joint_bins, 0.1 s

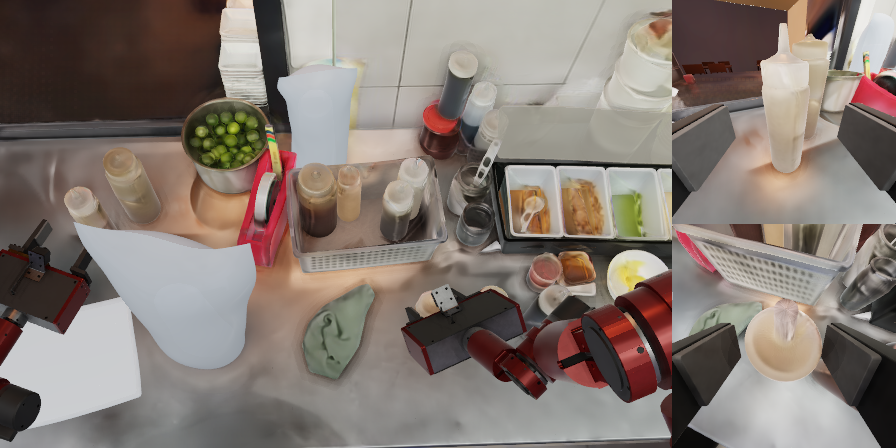R joints 26 111 89 102 -22 -28 23, 400 -175 152, 57 23 -79, 37 -93 0, 62. L joints -79 -64 109 -101 -28 -1 8, 553 417 122, 92 -38 -12, -38 -92 0, 78. Camera 65 -11 1197, 42 -2 -91, -4 -100 0

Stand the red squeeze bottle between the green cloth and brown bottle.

131 126 130 129 127 131 128 204 128 128 128 128 128 128 128 255
